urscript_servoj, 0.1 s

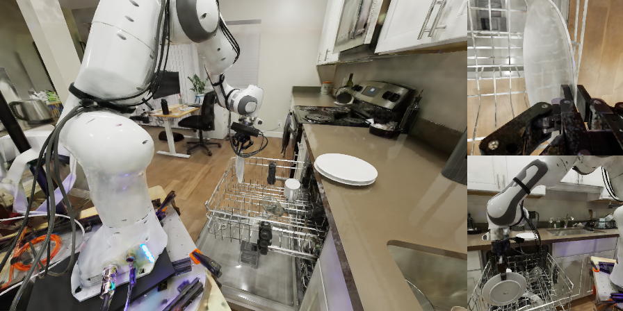R joints 18 29 3 -111 15 133 -30, 542 252 -42, -17 17 -97, -64 73 24, 7. Camera 26 -415 358, 52 72 -45, 81 -59 0
servoj([0.3197, 0.4985, 0.0509, -1.9339, 0.2609, 2.3202, -0.5287])
rq_move(233)

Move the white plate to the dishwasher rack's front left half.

servoj([0.3040, 0.6165, 0.0680, -1.8681, 0.2910, 2.3724, -0.5579])
rq_move(255)
